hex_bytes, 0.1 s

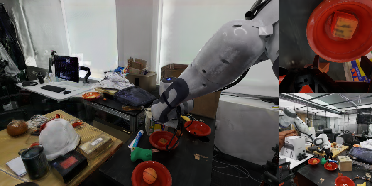R 174 480 671, 12 96 25, -87 -1 49, 75. Camera 604, 0 35 94, 100 -1 0

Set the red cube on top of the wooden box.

8248107F181280682D234
